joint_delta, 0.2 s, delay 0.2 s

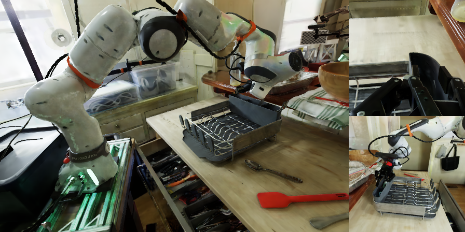R joints -7 52 20 -74 45 112 62, 696 294 187, -15 83 -53, 98 19 2, 31. Camera 293 -541 503, 4 90 -43, 99 -10 -12

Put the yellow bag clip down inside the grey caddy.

R488402495420387429390469
